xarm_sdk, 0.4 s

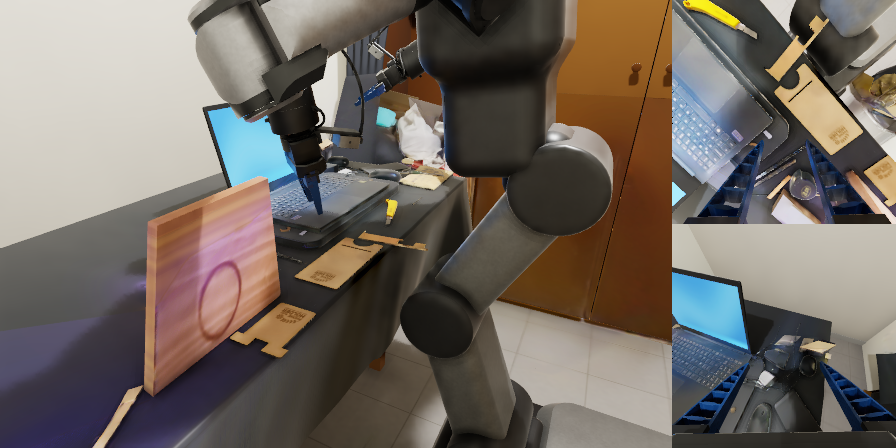R 443 -419 227, 77 29 -57, 37 -93 3, 101. L 267 124 103, -11 -23 -97, -76 65 -7, 58. Camera -187 821 402, 46 -80 -38, -87 -50 0
right.set_servo_cartesian([443.1, -419.3, 226.8, 176.8, -54.9, 24.6])
right.set_gripper_position(850)
left.set_servo_cartesian([267.3, 123.8, 103.0, -175.9, -14.5, -131.7])
left.set_gripper_position(485)

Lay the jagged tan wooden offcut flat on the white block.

left.set_servo_cartesian([229.7, 87.4, 88.6, -176.2, -8.4, -149.0])
left.set_gripper_position(414)
